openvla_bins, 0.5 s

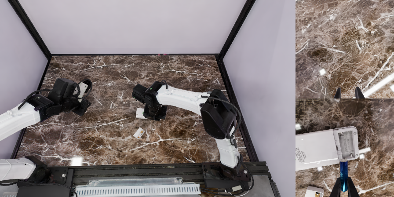R 40 98 863, 8 47 88, 97 15 -17, 9. L -284 24 803, 25 0 97, 88 42 -23, 20. Camera 838, 2 -52 -85

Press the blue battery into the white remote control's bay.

139 123 139 121 120 121 0 128 128 128 128 128 128 54
